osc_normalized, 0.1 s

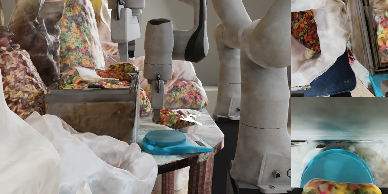R 280 101 113, 3 0 -100, 11 -99 0, 68. L 332 310 312, -2 -1 -100, -1 -100 1, 78. Camera 184 1150 386, 12 -97 -21, -99 -12 0

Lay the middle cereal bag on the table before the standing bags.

[0.001, -0.047, 0.011, 0.000, 0.000, 0.000, -0.68, 0.000, 0.000, 0.000, 0.000, 0.000, 0.000, -1.00]
